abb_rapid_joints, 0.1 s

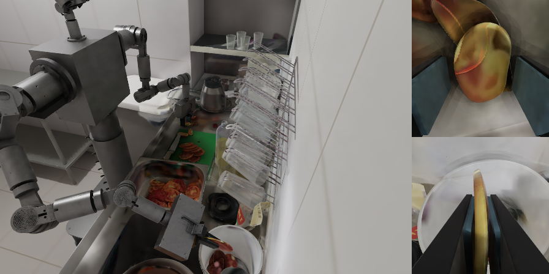R joints 141 -59 35 76 20 -44 -125, 649 -441 215, 84 7 -53, -3 -98 -18, 7. L joints -88 -95 107 -120 -1 119 -4, 274 361 16, -3 -10 -99, -23 -97 11, 52. Camera 726 -793 888, -21 75 -63, 96 27 0
T_ROB_R: MoveAbsJ [141.2,-59.0,35.3,75.8,19.6,-44.2,-124.6], vmax, fine, tool0;
T_ROB_R: g_MoveTo 7.2;
T_ROB_L: MoveAbsJ [-88.1,-95.0,107.3,-119.9,-1.0,119.4,-4.2], vmax, fine, tool0;
T_ROB_L: g_MoveTo 51.6;

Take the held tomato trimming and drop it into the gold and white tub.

T_ROB_R: g_MoveTo 0.0;
T_ROB_L: MoveAbsJ [-88.1,-94.9,107.4,-120.0,-1.0,119.4,-4.1], vmax, fine, tool0;
T_ROB_L: g_MoveTo 47.6;
